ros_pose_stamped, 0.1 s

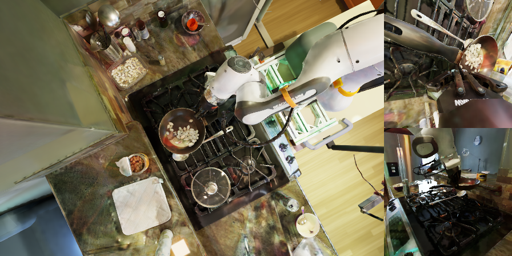R 513 -114 188, 45 15 -88, 82 32 47, 4. Camera 585 -29 1058, -3 -6 -100, -89 45 0
pose: {position: {x: 0.5128, y: -0.1142, z: 0.1880}, orientation: {x: 0.550, y: 0.799, z: 0.195, w: 0.146}}
gripper: {position: 0.0038}

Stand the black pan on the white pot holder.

pose: {position: {x: 0.5242, y: -0.0698, z: 0.2058}, orientation: {x: 0.539, y: 0.807, z: 0.200, w: 0.134}}
gripper: {position: 0.0004}
